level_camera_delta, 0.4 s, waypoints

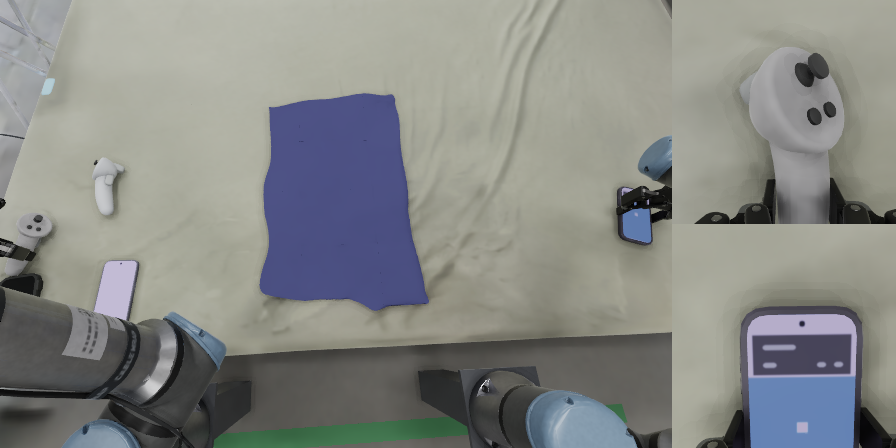R 763 742 309, 0 100 0, 96 0 -28, 76. L -698 730 198, 1 100 0, 96 -1 -28, 37. Camera 751, 2 94 35, 100 -2 0

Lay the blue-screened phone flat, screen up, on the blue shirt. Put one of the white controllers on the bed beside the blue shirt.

R426438508500496500459 L535437512500498501463
